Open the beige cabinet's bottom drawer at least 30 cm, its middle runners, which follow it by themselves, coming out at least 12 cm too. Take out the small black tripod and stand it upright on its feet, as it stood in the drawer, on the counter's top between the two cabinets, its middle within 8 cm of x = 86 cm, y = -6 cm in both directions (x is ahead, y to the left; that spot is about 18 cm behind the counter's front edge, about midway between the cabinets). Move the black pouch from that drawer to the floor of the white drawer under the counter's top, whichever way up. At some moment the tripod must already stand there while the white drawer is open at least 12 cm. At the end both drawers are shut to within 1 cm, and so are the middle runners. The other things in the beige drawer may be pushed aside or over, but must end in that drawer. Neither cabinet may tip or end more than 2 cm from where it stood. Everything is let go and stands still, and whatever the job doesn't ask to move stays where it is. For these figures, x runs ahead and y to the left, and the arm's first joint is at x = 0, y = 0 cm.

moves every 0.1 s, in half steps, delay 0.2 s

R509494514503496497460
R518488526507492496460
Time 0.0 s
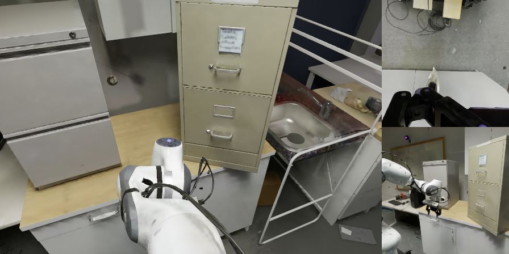C539 R475700358487598485411482457087e508598256

R536476554515484489460
R551466576522478485464
R571456608529470480473
R585448626535464477482
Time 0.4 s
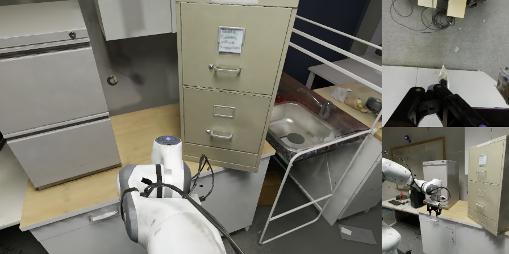C539 R477698361490599489413486453062e508598256

R595442642538460474491
R598440647538458474500
R597440650539458471500
R599438649539458471500
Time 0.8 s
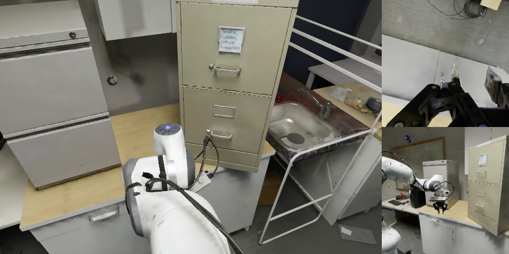C539 R488690378501600506422505437039e507598258

R597438650539458471500
R597438650539456471500
R599436649539456469500
R599436649539456469500
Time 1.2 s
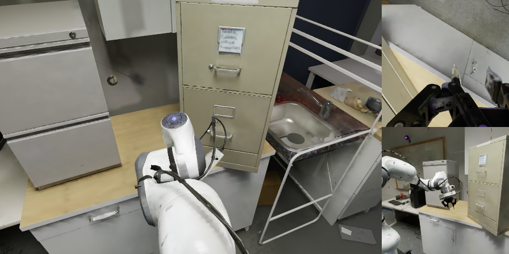C539 R501680399511595528439528426039e507598263

R597436650539458469500
R594438649539458469500
R586444635535462470500
R575450621532466473500
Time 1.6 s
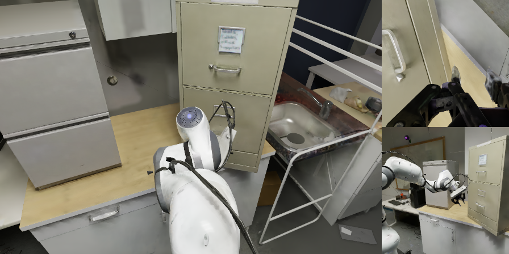C539 R515671419514586550460551424039e507598270

R557462597523474480500
R546468580520480483500
R529478554513488490500
R517484535508492493500
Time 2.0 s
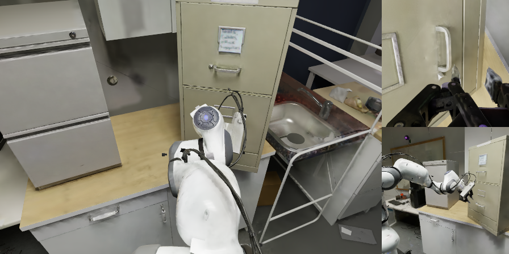C539 R525664434515575564480566427039e506599279

R510488520505496496500
R507490515
R508490512
R507492510
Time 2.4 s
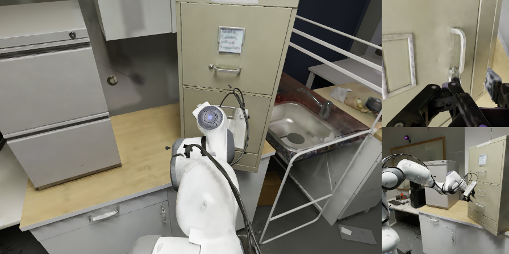C539 R527663439515573567484568429039e506600282

R507494508
R506498506
R503500503
hold
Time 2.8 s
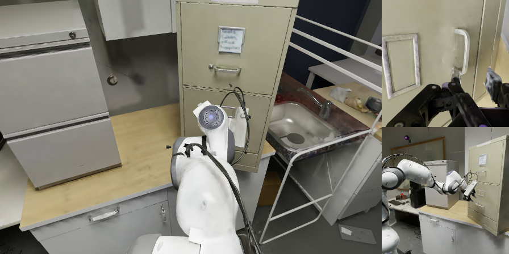C539 R528662440515572568485569430039e506600282

hold
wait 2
R502512508
R505526517
R514556538
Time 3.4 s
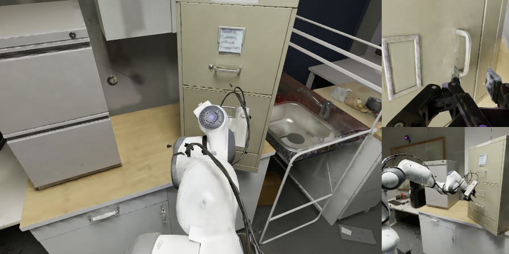C539 R528662440515572568485570430039e505600284

R520580557
R523590568
R521588575
R513570569
